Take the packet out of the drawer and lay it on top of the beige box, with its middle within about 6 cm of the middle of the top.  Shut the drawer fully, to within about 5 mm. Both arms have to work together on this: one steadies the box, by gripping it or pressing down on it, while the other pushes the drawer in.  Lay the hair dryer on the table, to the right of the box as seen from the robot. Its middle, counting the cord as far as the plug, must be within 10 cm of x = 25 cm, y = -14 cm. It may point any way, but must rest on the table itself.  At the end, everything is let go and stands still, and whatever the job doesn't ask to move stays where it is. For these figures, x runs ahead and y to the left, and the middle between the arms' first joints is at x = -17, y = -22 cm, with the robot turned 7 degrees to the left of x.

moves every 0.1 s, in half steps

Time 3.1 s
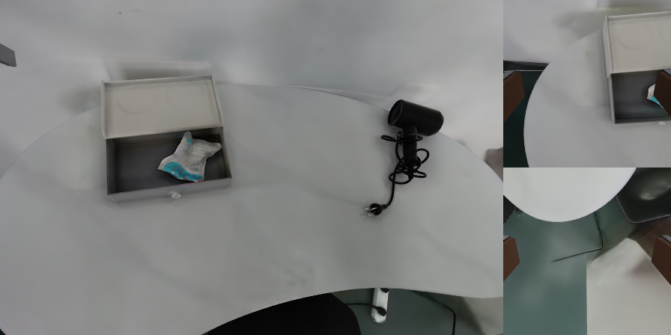C562 R684559294500600501565499576075e759514276 L437560308490583554599502516074e379548263

R493508507500504500500 L506508501
R483514516502508500500 L514516502500504500500
R466530533502516500500 L527532506498508500500
R450546547502524500500 L539546510496510499500
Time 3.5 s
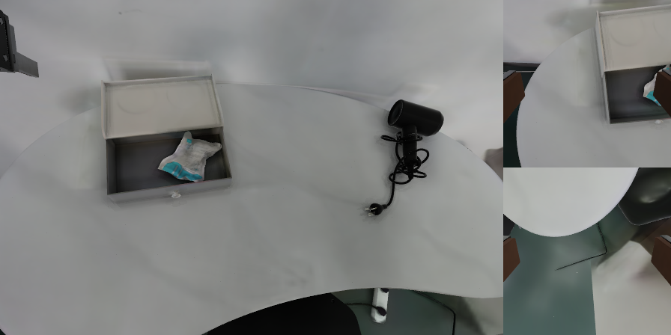C562 R679562298499600502571499571074e757513279 L441563309492584554599502513074e380550265

R438558557504530501500 L555564513494514501500
R431566566504536501500e448464551 L565578514494516501500
R429568568504536501500e437462555 L567580514494518499500
R431568568504534499500 L569580515494518499500e535562534
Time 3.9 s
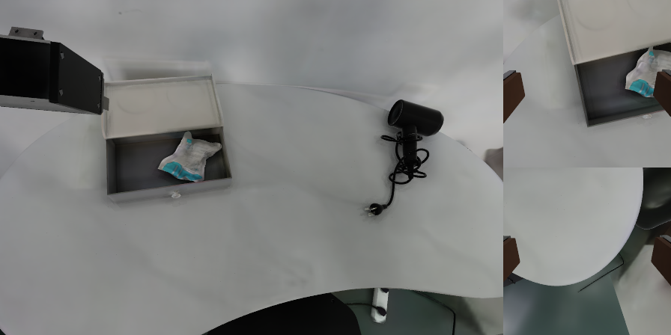C562 R662578315499600507589498546074e744506292 L456581313499586551600502499074e386560271

R429568568504534499500 L569582513494518501500e539564532
R427570568504536501500 L569584513494518501500
R427570568504536501500 L569582515494518501500
R429568568504536501500 L569584513494518501500
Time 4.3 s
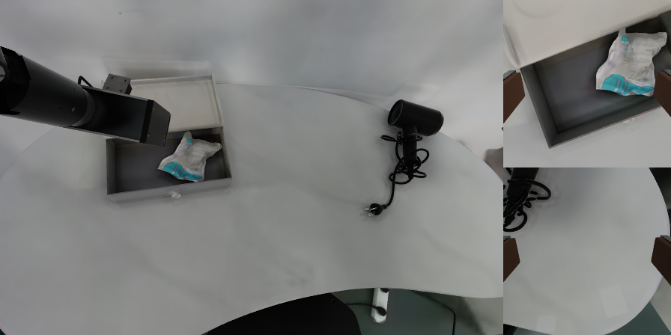C562 R645593331500599511598498519074e727505308 L472599316505588547599502485074e394572277

R429570566504536501500 L563580514494520499500
R427570566504536501500 L559576513492520499500
R436566559504536501500 L547566513494514501500e529552507
R448564551504536499500 L537558512496510501500e528548504
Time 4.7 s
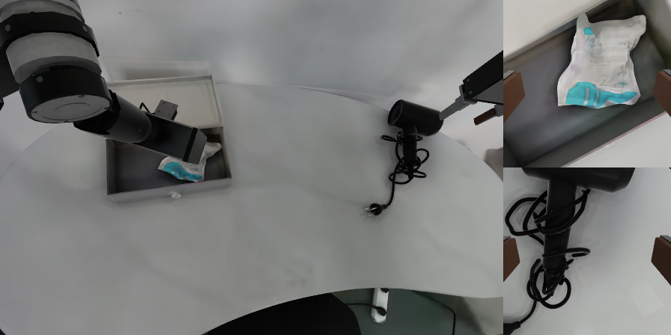C562 R630607345503599515599499489074e709509320 L483614320511590543596501473074e400583279

R462562539504526499500 L530556515496508499500
R473562530502516500500 L520554517498508500500
R489552519502514500500 L510540514498506500500
R501544506502514500500 L504528511
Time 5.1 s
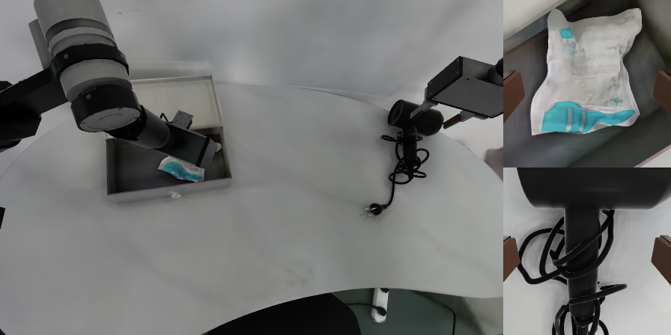C562 R626619351504599516597500475074e700514326 L487624323514590541595500468074e402589278

R504528503500510500500 L501518506500502500500
R502514500 L500510502
R500506500
hold
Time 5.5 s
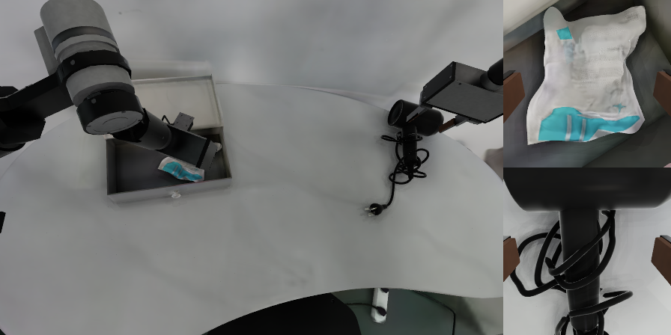C562 R626622351505599516596500472074e699516327 L488626324514590541594500467074e402590277

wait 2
R502510500 L501508504
R502516500502498500500 L501518508
R500510498 L499512504
R500510498 L499510504
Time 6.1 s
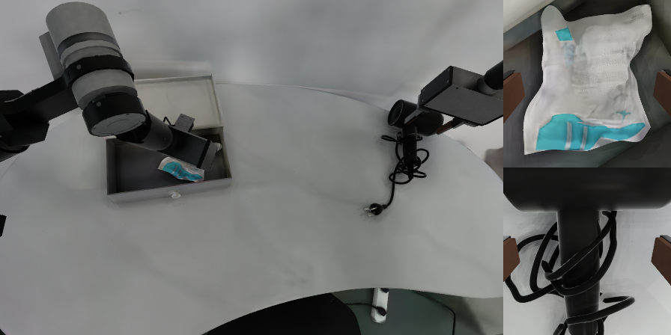C562 R626624351505598517596500473074e699517327 L488628325514590541594500467074e402591276

R502514500500498500500 L501514506
R502514500 L501516506498502500500
R502514500 L501514506
R502510500 L499508504
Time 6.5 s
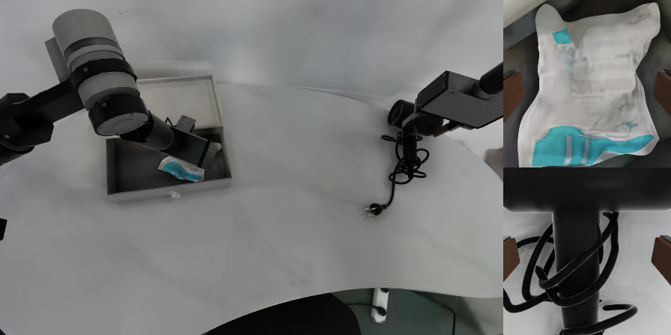C562 R626627351504598517597500474074e699518328 L488631326515591540594500466074e402593275

R500508500 L500508502e507514497
R500508500 L501510504e509516497
R502508500 L504510503
R502510502 L502508502
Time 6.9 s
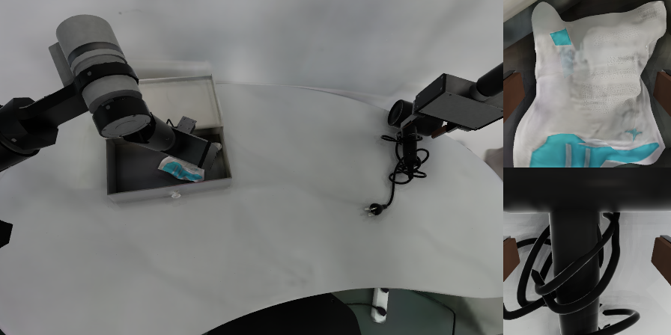C562 R627629351504598517597500474074e699519328 L488633327515591540594500466074e403595275

R500508502 L501508504
R500506500 L501508504
R500504500 L502504500
R500504500 L502504500
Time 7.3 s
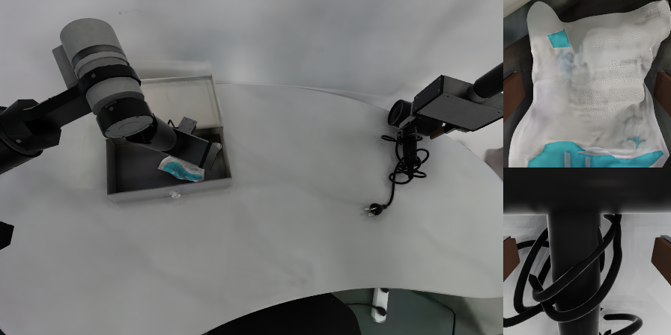C562 R627630351504598517597500474074e698520329 L488634328515591540594500466074e403596275

R500506500 L500506502
R500506502 L500504502
R500504502 L502504502
R500504500 L502504502e508512499
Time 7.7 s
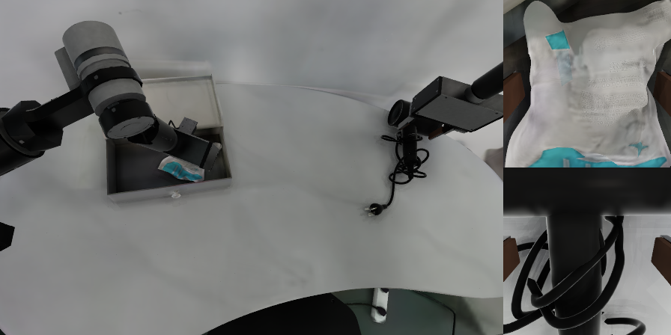C562 R627631352504598517597500474074e698520329 L488635328515591540594500466074e403596274

L500504502e506512499
R502504500 L502506500
R502504500 L502504500
R500504500 L500504502
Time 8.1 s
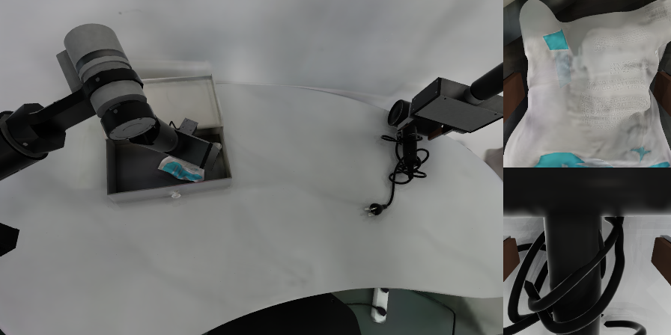C562 R627632352504598517597500474074e698521329 L489636328515591540594500466074e404598274

L500504502
R500504500 L502504502
R500504502 L502504502
R500504502 L500504500
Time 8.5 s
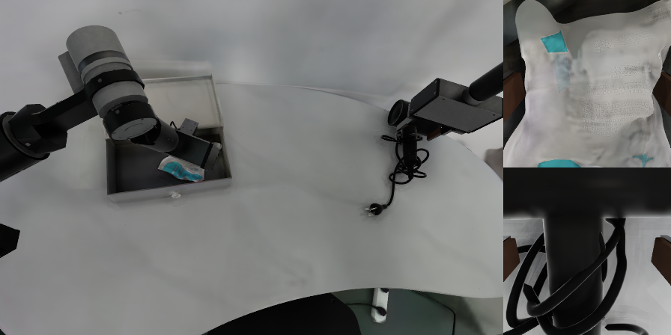C562 R627633352504598517597500474074e698521329 L489637329515591540594500466074e404598274

L500504500
R500500500500498500460 L500502500500500502460
R500500500500498500460 L500500500500500502460
R500500500500500500460 L500500500500500500460
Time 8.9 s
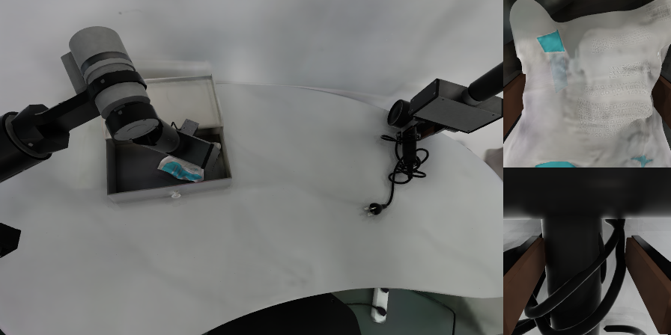C562 R627633352504598517597500474044e698521330 L489637329514591540594500466066e404598274

R500500500500500500460 L500500500500500500460
R500500500500500500460 L500500500500500500460
R500500500500500500460
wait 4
R498492500 L500496500492494499490
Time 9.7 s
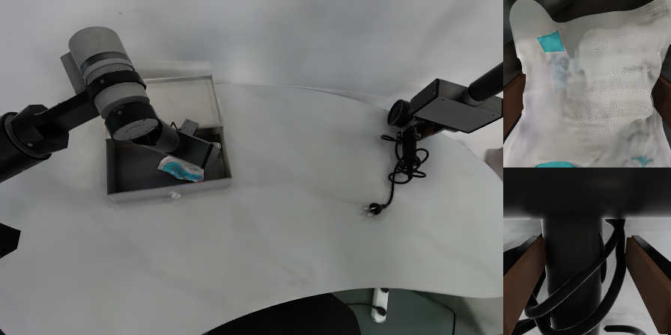C562 R627633352504598517597500474044e698521330 L489637329514591540594500466065e404598274

R496486499 L500492498484488500490
R490468498 L502486498476484498490
R484452498 L502480498470480497490
R470450497 L502478498468478497490
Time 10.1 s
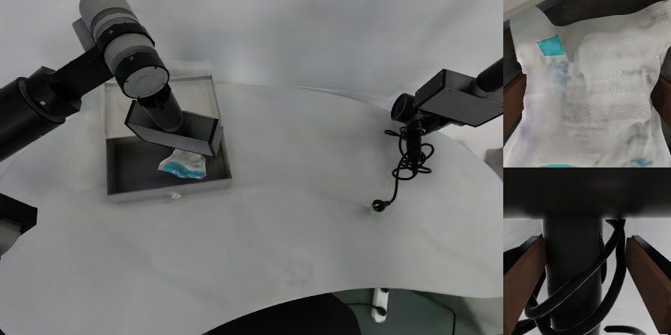C562 R625626351505598517597500474044e697518328 L488635328511597524598494479065e409595280

R460454498 L502478498466478497490
R442470495 L502480498468478497490
R428484493 L503482496468478497490
R417492489 L507482483480486499490
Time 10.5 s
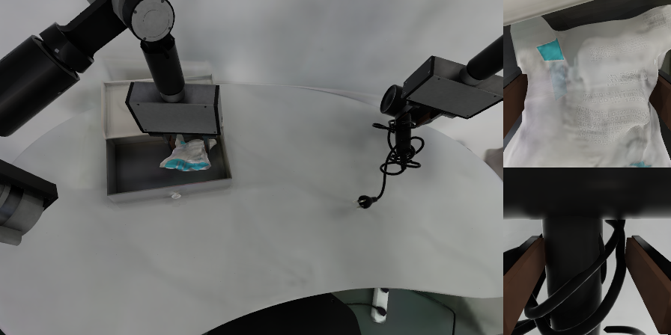C562 R610619350504598517597500474044e685516329 L489630326511599498599489500065e416590286

R409498488 L510482473492494499490
R407500488 L508476473
R405500487 L506470477
R403500487 L504448488
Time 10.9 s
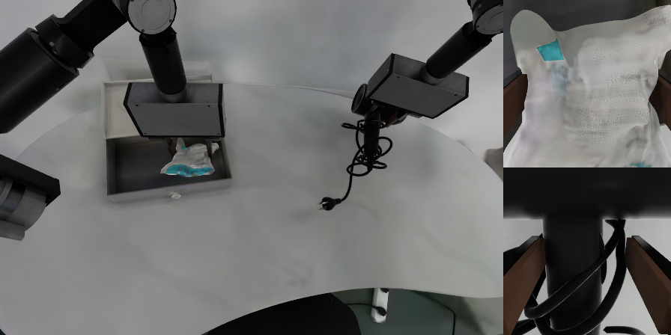C562 R593619348505598517597500474044e668517330 L490626321511599496599489502065e417589287

R403500487 L500428500
R407500486 L488436522510496504490
R411500486 L477450541516492504490
R421506490 L462478561521486505490
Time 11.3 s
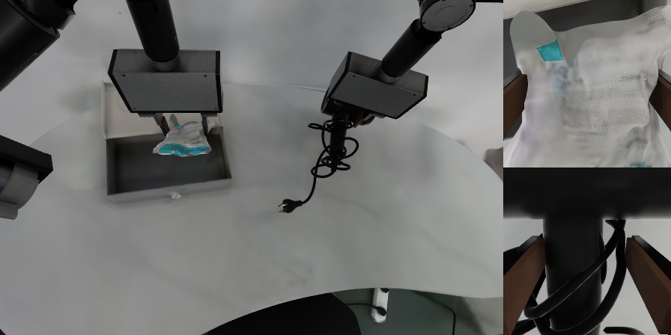C562 R570619346504598517597500474044e648522327 L487612327509599505599491505065e416580290

R431510489 L452502575527482508490
R447520492 L447508579529482511490
R458530494e464544498 L447510583531482511490
R475538494e477548505 L455510570527484508490
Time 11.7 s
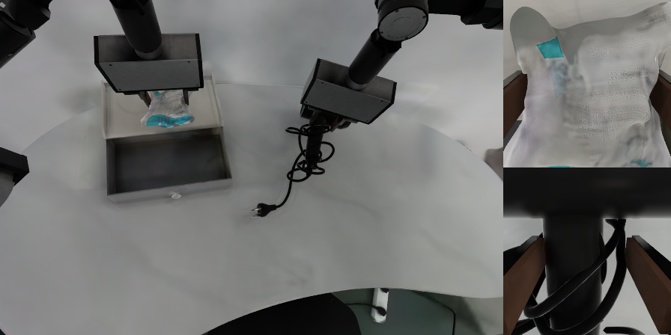C562 R560623345505598518597500474044e638528326 L477613343501597526599495516065e411578288

R485544494 L461510559523486508490
R492534499 L474524538514490504490
R496522499 L485536518506496501490
R498516500 L493530507
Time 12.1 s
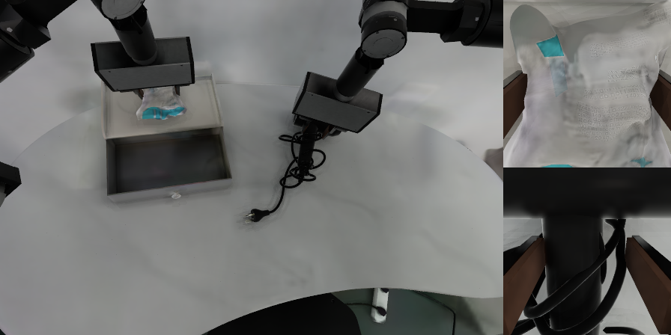C562 R558631344504598517597500474044e635534326 L471619353495593537597496523065e409581285

R498514500e501526506 L498522500
R500510500e503526507 L500516500
R498508498 L500510500
R500504500498500500530 L500504500500500500514
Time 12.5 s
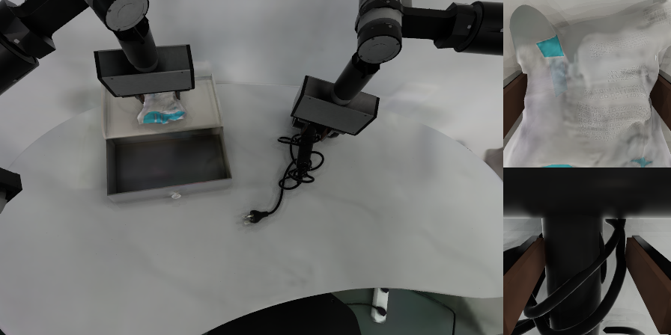C562 R558633344505598517597500474048e636538327 L470622353495593537597496523066e408583284

R500502500500500500530 L500502500500500500509
R500500498500500500521 L500502500500500500505
hold
hold
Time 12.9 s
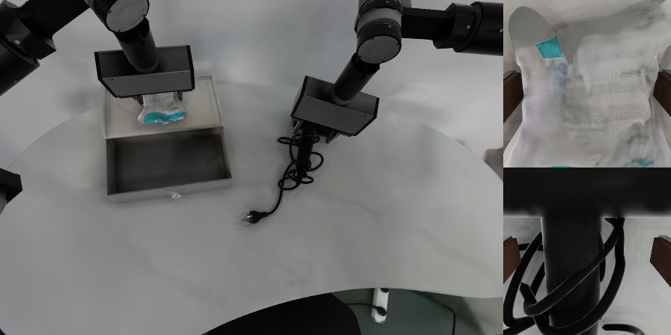C562 R558633344505599517597500474073e636538327 L470622353495593537597496523074e408583284

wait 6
R498488500 L500494498
R498476498 L501490496
R497452491 L501482494
R496432487 L502474490
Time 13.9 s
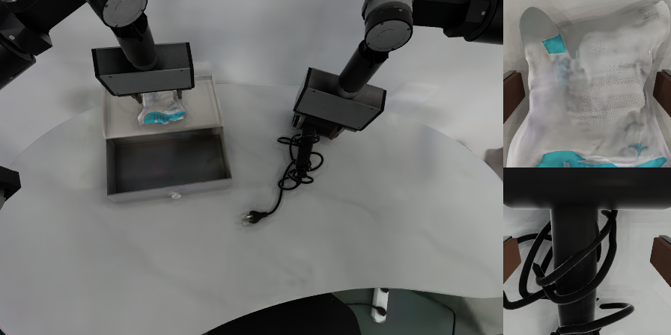C562 R557625342505599516597500474073e636534326 L470619351495593537597496523074e408582285

R483434481506492503500 L502470488
R470442473511484506500e495474491 L502468488
R448468459519470509487e487488490 L498468490
R429494450524458512487 L496470489
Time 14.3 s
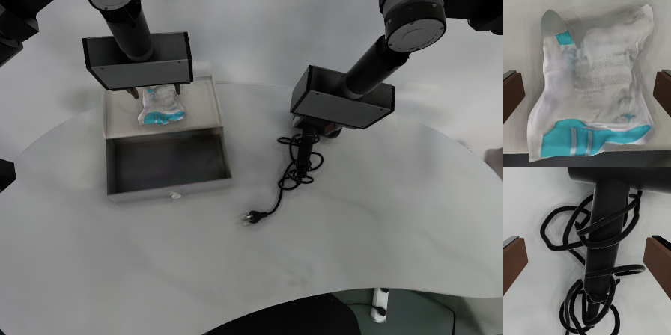C562 R548615335495596527599507493063e634528324 L470613349495593537597496523074e407579285

R422502443528450513484 L481480489498500500494
R416504438530448515487 L469488489496500501494
R415504436530448515483 L461496490494500501492
R415504436530448515487e466516485 L455500491494500499493
